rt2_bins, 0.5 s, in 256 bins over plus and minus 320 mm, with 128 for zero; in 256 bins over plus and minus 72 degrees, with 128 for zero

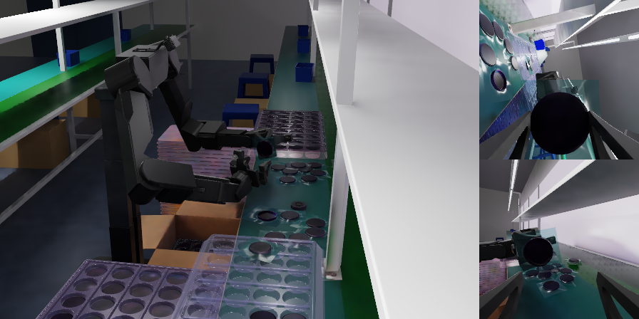R 405 -122 167, 44 84 31, 88 -48 4, 81. L 425 12 171, 13 -99 10, -20 7 98, 60. Camera 518 -1829 799, -10 93 -34, 99 10 0

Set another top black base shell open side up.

0 126 159 132 138 107 141 45 128 128 128 128 128 128 131
